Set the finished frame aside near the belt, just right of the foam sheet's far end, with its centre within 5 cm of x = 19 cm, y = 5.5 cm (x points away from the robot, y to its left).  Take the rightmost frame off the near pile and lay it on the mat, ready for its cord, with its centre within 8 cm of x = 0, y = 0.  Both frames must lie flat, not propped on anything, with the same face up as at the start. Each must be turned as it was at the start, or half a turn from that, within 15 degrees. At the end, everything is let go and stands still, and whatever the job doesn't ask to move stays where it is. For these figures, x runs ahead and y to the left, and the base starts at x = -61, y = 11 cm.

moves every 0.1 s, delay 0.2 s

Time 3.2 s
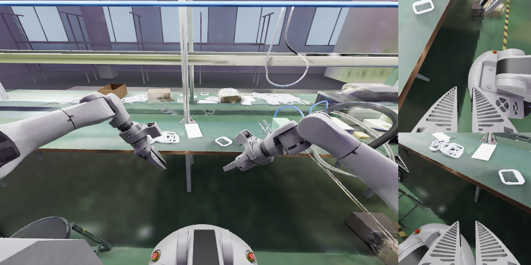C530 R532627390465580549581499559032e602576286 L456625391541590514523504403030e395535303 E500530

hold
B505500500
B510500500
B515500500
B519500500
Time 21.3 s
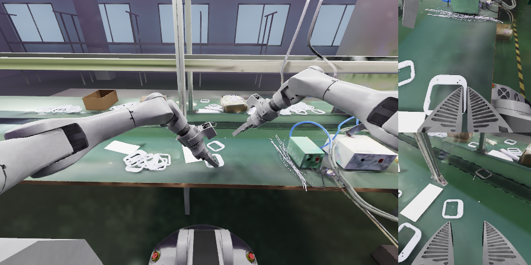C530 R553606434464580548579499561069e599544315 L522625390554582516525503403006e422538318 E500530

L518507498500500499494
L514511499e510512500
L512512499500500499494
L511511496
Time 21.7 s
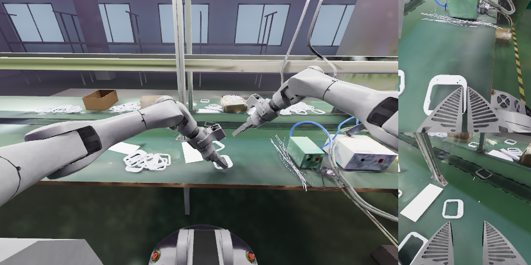C530 R553606434464580548579499561069e599544315 L531626390556581517525503403006e427541319 E500530

L509508499500501499494
L507506500
L506506499
L506506499499500499494
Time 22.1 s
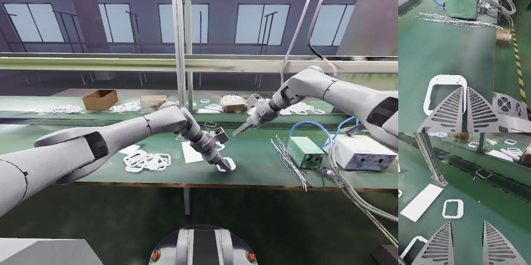C530 R553606434464580548579499561069e599544315 L534630390557580516525502403006e430544319 E500530

L506506500
L505506499
L504504499
L502502500
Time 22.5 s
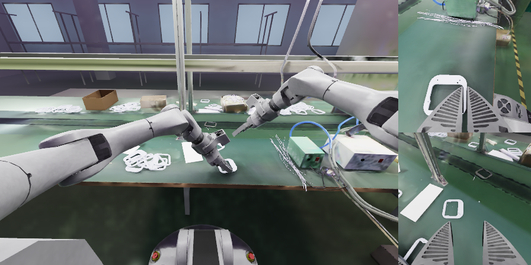C530 R553606434464580548579499561069e599544315 L536632390558580516525501403006e432545320 E500530

hold
hold
hold
L501503500
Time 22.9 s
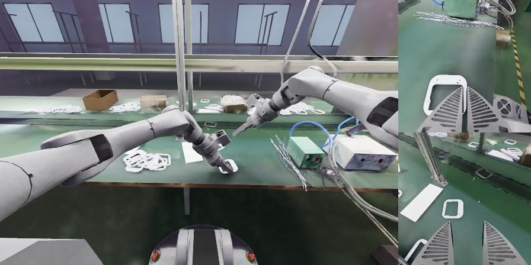C530 R553606434464580548579499561069e599544315 L537632389558580516525501403006e432546320 E500530

L500505500
L500504500500500500521
L500503500500500500521
L500502500500500500517
hold
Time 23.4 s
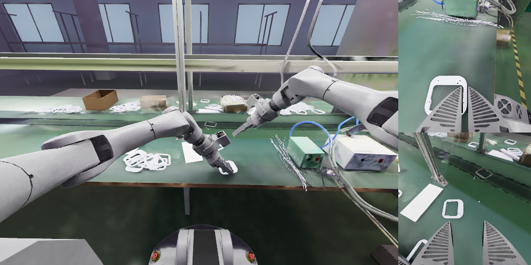C530 R553606434464580548579499561069e599544315 L537633390558580516525501403016e432546320 E500530

hold
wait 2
L496479499
L493458498
L482448498501500500540
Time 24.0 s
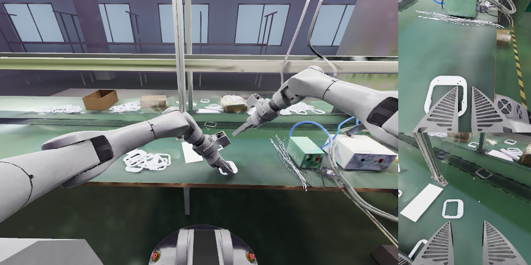C530 R553606434464580548579499561069e599544315 L537633389558580516524501403026e431545319 E500530

L473451496501500500540
L480471498500499501526
L492490501500499501508
L499498499
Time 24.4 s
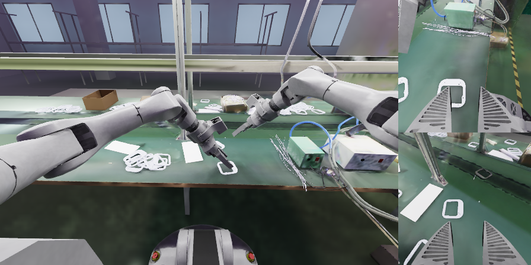C530 R553606434464580548579499561069e599544315 L531615388558580516524502403064e424539319 E500530

L499498499
hold
hold
hold
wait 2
